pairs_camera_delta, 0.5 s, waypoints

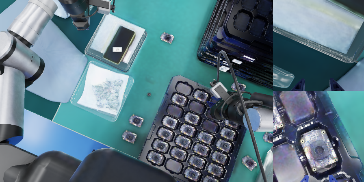R 293 36 953, -34 -20 92, 74 -66 13, 23. L -190 -259 945, 10 19 98, 1 98 -19, 30. Camera 1002, 0 -19 -98

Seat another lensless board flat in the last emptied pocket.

R: position x=-19 y=-13 z=+37 rotation rx=-0.3 ry=+0.3 rz=+0.8 grip=-1 | L: position x=+0 y=+0 z=+0 grip=+1
